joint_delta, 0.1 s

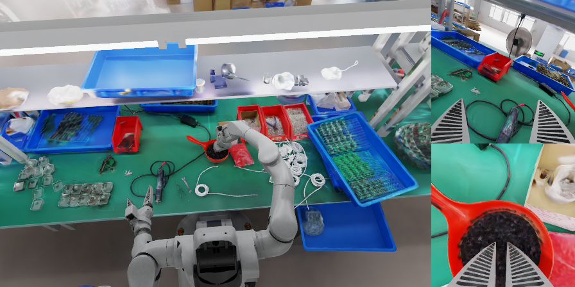R joints 20 -16 -115 -51 132 -50 -19, 662 -63 76, 27 18 -95, 28 -96 -10, 14. L joints 145 2 -20 -162 -43 15 16, 346 362 231, 91 22 -36, 34 -89 30, 119. Camera -148 -3 1407, 54 -3 -84, -8 -100 -2

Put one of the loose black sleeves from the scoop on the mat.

R492509498515493501510501
